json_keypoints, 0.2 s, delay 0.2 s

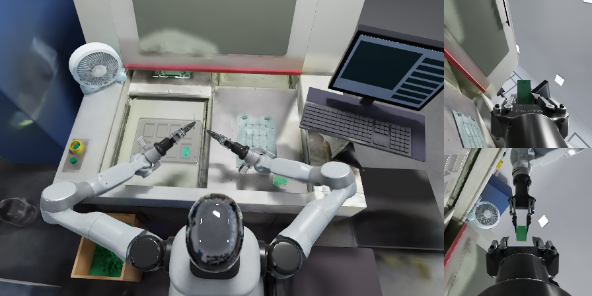R 518 57 288, 31 87 39, -62 -12 77, 54. L 540 124 317, 55 -77 31, -61 -13 78, 33. Camera -104 -18 1301, 47 1 -88, 4 -100 1
{"right": {"points": [480.1, -47.5, 241.3, 540.7, 61.1, 259.0, 494.3, 52.1, 316.6]}, "left": {"points": [473.2, 216.9, 279.5, 523.1, 120.8, 337.8, 555.9, 127.6, 296.2]}}

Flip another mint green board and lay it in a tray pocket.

{"right": {"points": [449.1, -77.6, 296.8, 515.1, 27.9, 279.7, 477.1, 35.8, 343.1]}, "left": {"points": [480.9, 228.1, 267.3, 550.1, 132.1, 289.7, 560.9, 138.3, 274.0]}}
